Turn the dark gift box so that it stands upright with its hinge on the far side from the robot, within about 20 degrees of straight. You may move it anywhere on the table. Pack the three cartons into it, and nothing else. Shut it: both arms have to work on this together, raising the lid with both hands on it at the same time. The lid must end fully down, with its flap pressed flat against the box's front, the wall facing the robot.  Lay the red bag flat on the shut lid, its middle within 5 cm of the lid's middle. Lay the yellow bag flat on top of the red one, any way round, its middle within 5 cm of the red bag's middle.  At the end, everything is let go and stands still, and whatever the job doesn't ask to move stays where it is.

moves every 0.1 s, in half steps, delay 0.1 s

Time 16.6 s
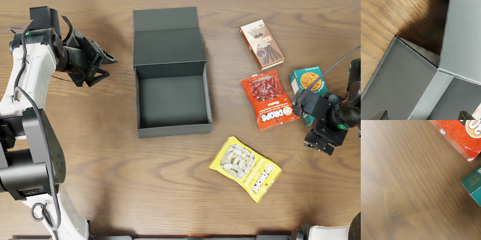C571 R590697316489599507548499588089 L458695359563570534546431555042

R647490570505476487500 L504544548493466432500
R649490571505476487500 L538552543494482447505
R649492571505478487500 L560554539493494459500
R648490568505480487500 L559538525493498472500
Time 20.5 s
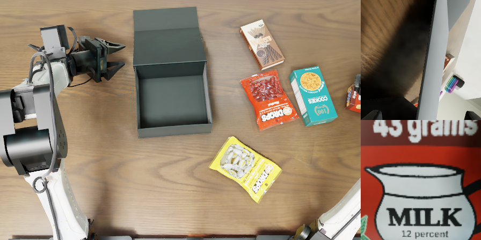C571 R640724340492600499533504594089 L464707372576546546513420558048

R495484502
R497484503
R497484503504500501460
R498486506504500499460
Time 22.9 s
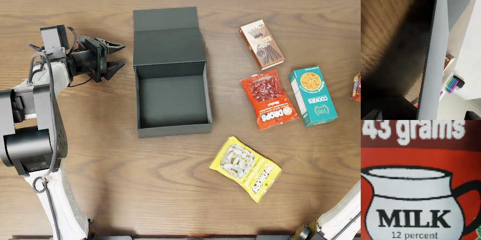C571 R635704340493600502533501595066 L464708372576546546514420558048

hold
hold
hold
R484500498499510502490
R465500496499518502490
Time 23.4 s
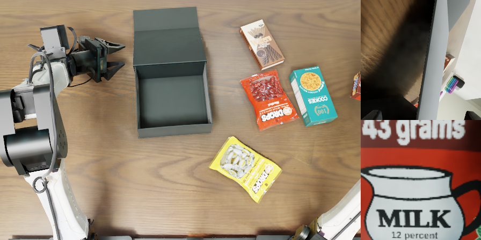C571 R635704341493600502534501594066 L464708372576546546514420558048

R434492493499528504490
R417484495501534503490
R391474497504542501490
R372470494504548501490
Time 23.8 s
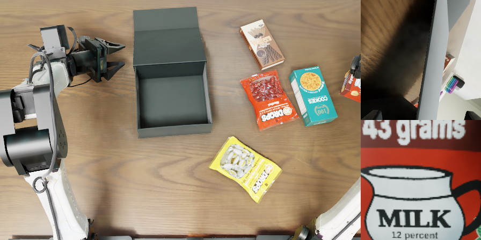C571 R623701340494600504545499589066 L464708372576546546514420558048

R363470491504552499490
R363472491506556496490
R365480490506560496490
R368486489504562495490
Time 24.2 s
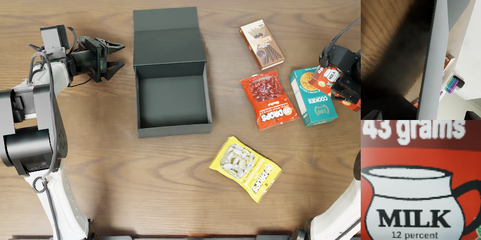C571 R597693341497599512562493578066 L464708372576546546514420558048

R368492489503562497490
R369498491506564496490
R369500498508564496490
R370500502510564495490
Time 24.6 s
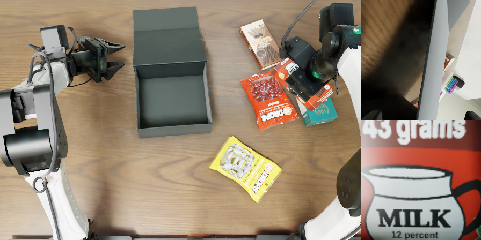C571 R571689341500599517578490561066 L464708372576546546514420558048

R372512503508564495490
R372522507507564492490
R370522513509564493490
R369530515509562493490
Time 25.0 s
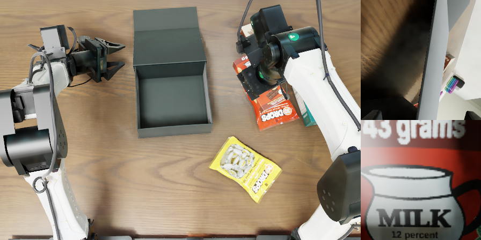C571 R544687341504598522590487541066 L464708372576546546514420558048

R371534511508558490490
R373530512510554491490
R391532514510546491490
R407536516508538490490
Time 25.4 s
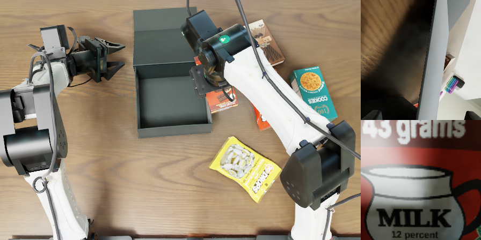C571 R519688340509597523597486522066 L464708372576546546514420558048

R444564514505530487490
R471592511503522486490
R497590508502516488490
R511578504502510488490
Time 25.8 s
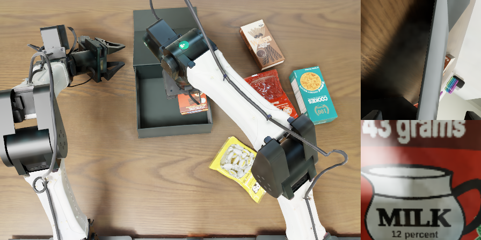C571 R508694340511596524598486511066 L464708372576546546514420558048

R518572496500506489490
R517566493499504491490
R519582490489504490490
R519596490483504489490
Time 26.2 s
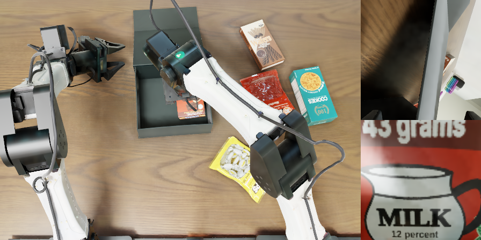C571 R509702340512596523599485508066 L464707372576546546514420558048

R513594498480504491490
R514600503476506491490
R510594502477506492490
R506582506481506495490
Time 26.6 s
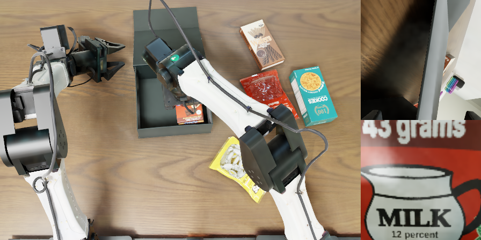C571 R508712339514598515598484509066 L464707372576546546514420558048

R510566508485504495490
R512558507487504495490
R515546505489502494490
R516540504492502493490
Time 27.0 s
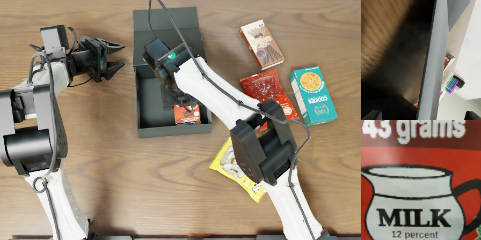C571 R508716339514599510599485509066 L464707372576546546514420558048

R514538503494502494490
R516538502494502494490
R516538502494502494490
R516540502495502492490
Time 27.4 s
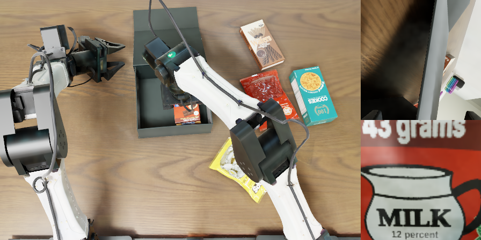C571 R508716339514599509599485509066 L464707372576546546514420558048

R515534501496502494490
R509520503
R505506504
R504502501
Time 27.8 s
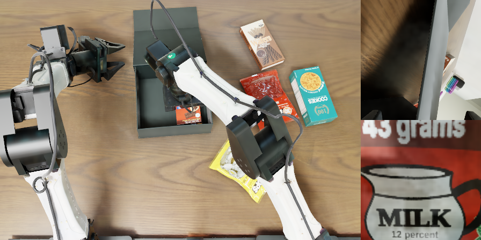C571 R509720339516599507598484508066 L464707372576546546514420558048

R504502501
R504502499
R504502499
R504502499
R505502498
R505502498
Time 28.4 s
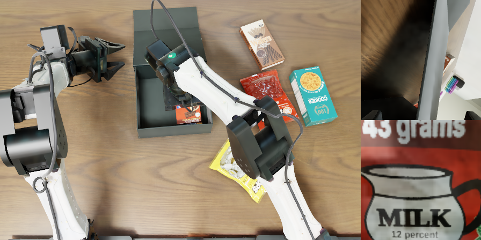C571 R509720340516598507598484508066 L464707372576546546514420558048

R503502497
hold
R503502497
R503502499499498497514
R503502499499498497509
R503500499499498497507
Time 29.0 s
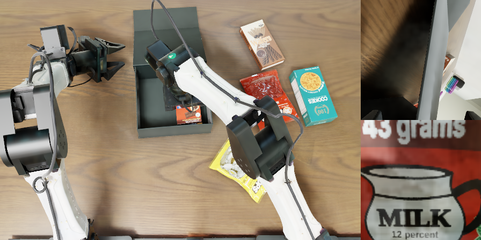C571 R509721340516598508598483508076 L464707372576546546514420558048

hold
hold
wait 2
R495488502499500502500
R492474505497500503500
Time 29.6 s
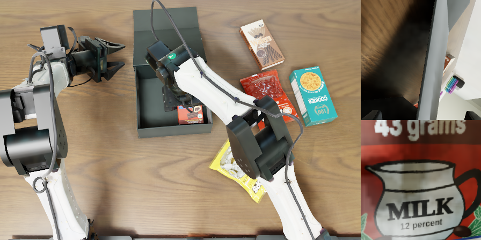C571 R510721339518598507598482509074 L464707372576546546514420558048

R483428513504500512500
R474388520511500523500
R476374515514498531500
R479358512521496537500
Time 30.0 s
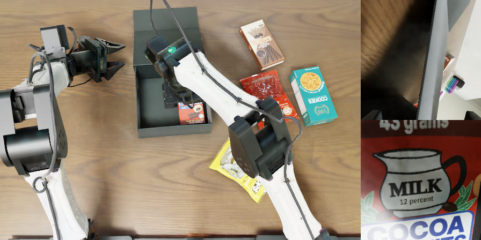C571 R510713340516599506598484509074 L464707372576546546514420558048

R500360506521494537500
R521378501518492532500
R561420496511490523515
R588452491507488515515
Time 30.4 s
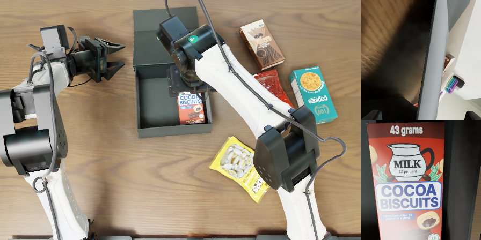C571 R514697342502599515599496510081 L464707372576546546514420558048

R615468488507486511508
R626470488507484511500
R632468488509482512500
R631468490511482510500
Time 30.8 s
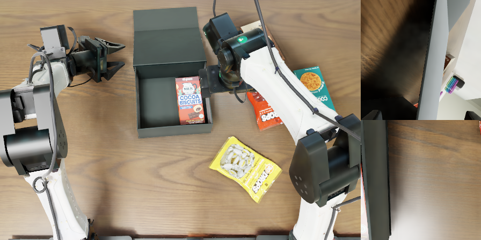C571 R538697340501599516599497512089 L464707372576546546514420558048

R629470491511480510500
R625474490511478510500
R626474492512478509500
R626476492512478509500
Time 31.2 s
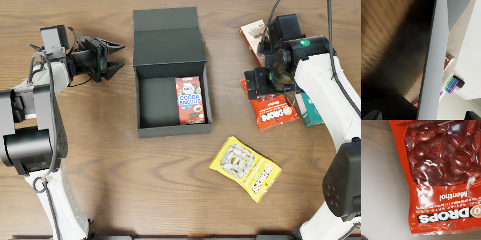C571 R564696339499599517599498514089 L464707372576546546514420558048

R625478502512482509500
R624482509512484507500
R606488513514488507500
R591494520514490507500
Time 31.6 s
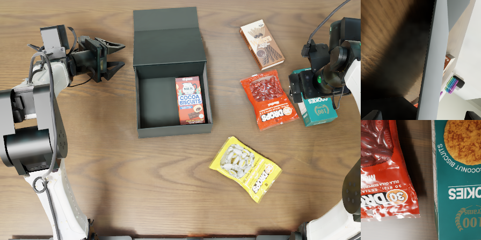C571 R589696338499598519599499515089 L464707372576546546514420558048

R556526520510490508500
R529554521505492508500
R502548518504492508500
R486538510502492507500
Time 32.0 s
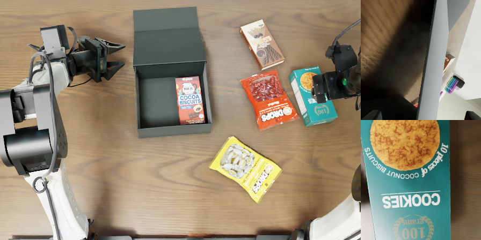C571 R599703340498598520599498516089 L464707372576546546514420558048

R484516509504494508500
R484504509505496508500
R483502507504496508500
R483502507504498508500
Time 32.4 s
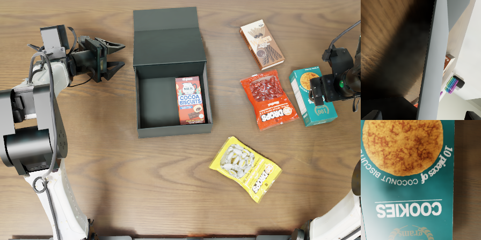C571 R600705341498598521598498518089 L464707372576546546514420558048

R483502505504498508500
R483500505504498508500
R484500503504498508500
R488498504
R492498504
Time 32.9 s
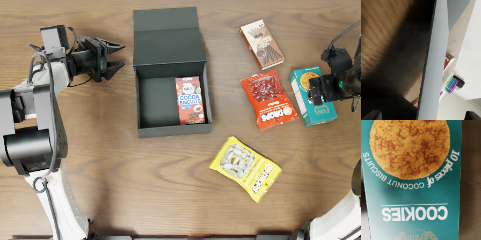C571 R598705341495597522598501518089 L464707372576546546514420558048

R495496502
R497496501
hold
hold
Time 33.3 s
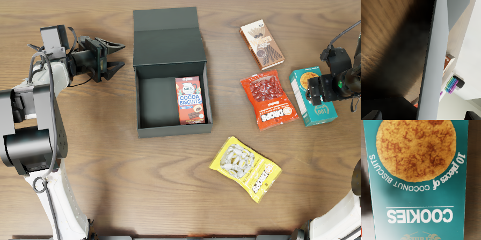C571 R597705341494597522598502519089 L464707372576546546514420558048

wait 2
R497516503499500497500
R492534505498498499500
R492550505
R494562504494500500500
R499562504494502500500
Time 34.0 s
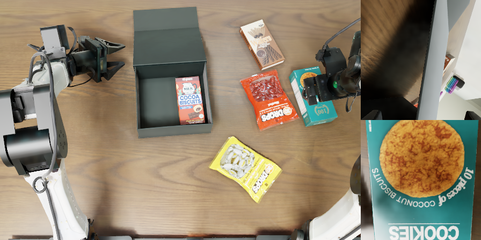C571 R596710344494597524598501521089 L464707372576546546514420558048

R501552503494504500500
R503546503494504500500
R504544506
R504540506496502499500
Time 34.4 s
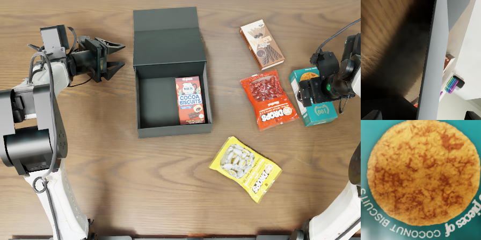C571 R596716345494597524598501520089 L464707372576546546514420558048

R504534506
R504522501
R503518497
R505514498
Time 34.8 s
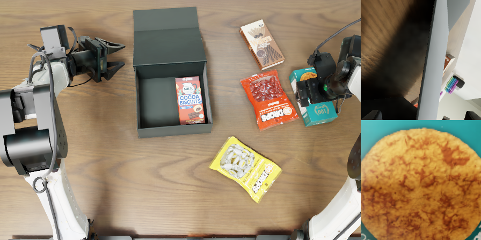C571 R596719346494597524598501521089 L464707372576546546514420558048

R505512498
R505512498496504499460
R505512498496504499460
R503510497496502499460
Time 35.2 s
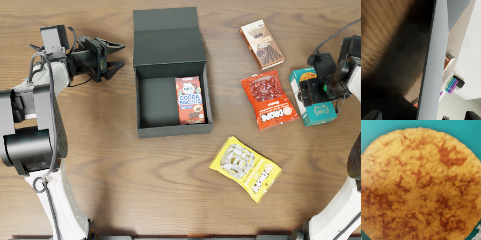C571 R596719346494597524598501520070 L464707372576546546514420558048

R503510497496502499460
R503510497498502499460
R503510497498502499460
R504480508503502499490
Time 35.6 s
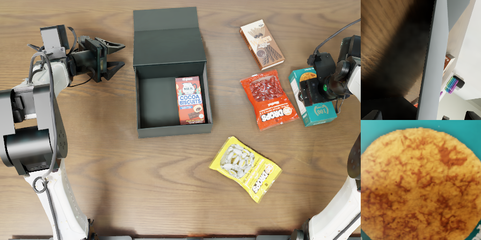C571 R596719346494597524598501520070 L464707372576546546514420558048

R506452519506502496490
R500426519508504496490
R495404519510502495490
R484400515510500497490
R475398510510498497490
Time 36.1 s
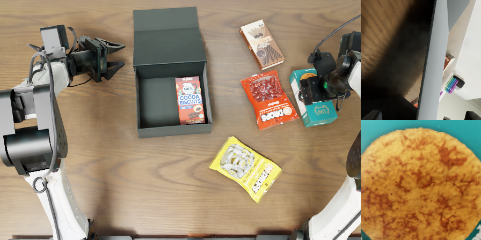C571 R594716345494598517598503518070 L464707372576546546514420558048

R479404512514496497490
R487408519518498496490
R498416523521498495490
R503422522521498495490
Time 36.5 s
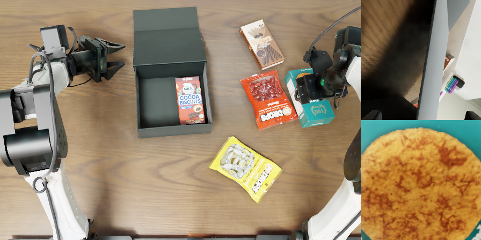C571 R591712343493599514598505518070 L464707372576546546514420558048

R503426520521498495490
R503428520520498497490
R503428520520496497490
R503430520520496497490
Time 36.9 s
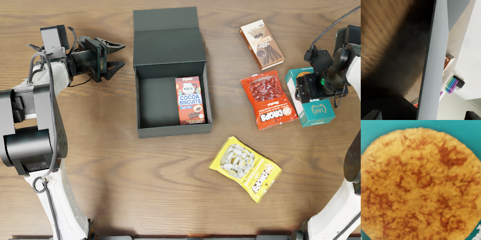C571 R591711343493599515598504518070 L464707372576546546514420558048

R503436520518496496490
R503454514514496497490
R502478507507498498490
hold
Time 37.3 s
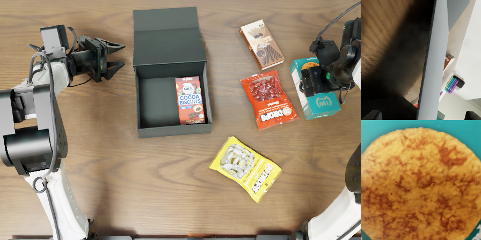C571 R591703346495597523598501518070 L464707372576546546514420558048

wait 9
R485490499500504500490
R473476499502508501490
R443456499503512503490
R422438499508514503490
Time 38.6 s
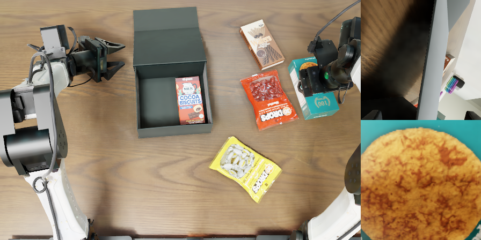C571 R587702345494598521598502518070 L464707372576546546514420558048

R393420502511516504490
R375414504513516505490
R363422502512518507490
R360434500512520509490
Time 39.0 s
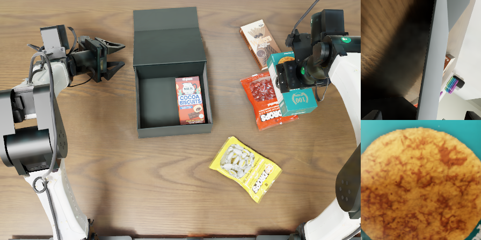C571 R566691345492596525598504517070 L464707372576546546514420558048

R356462499508522507490
R353486500506522506490
R351494502506522506490
R351502506508524507490
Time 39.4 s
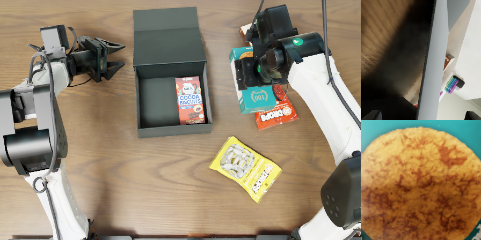C571 R539686343489595529599507516070 L464707372576546546514420558048

R351512508508524507490
R350516503507522505490
R351518500505520504490
R354516498506518502490
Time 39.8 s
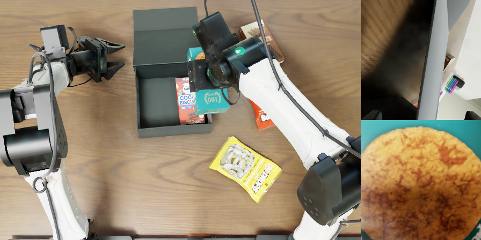C571 R512686342485593534599511513070 L464707372576546546514420558048

R373520499504516501490
R389524501504514501490
R429554502503514499490
R458582500500512494490
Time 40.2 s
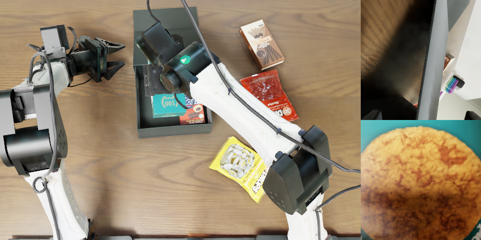C571 R490687340483592536598514512070 L464707372576546546514420558048

R487588500498512493490
R506592494497510490490
R512582490496508492490
R509572486496504494490
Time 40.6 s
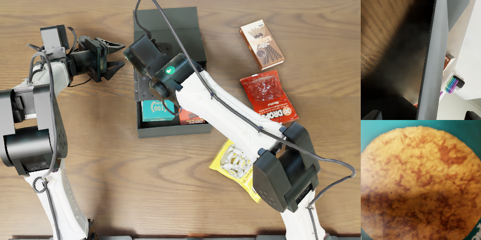C571 R488697341483591537598514510070 L464707372576546546514420558048

R509578486489502494490
R507588486484502496490
R502586494480502497490
R504586499476502496490
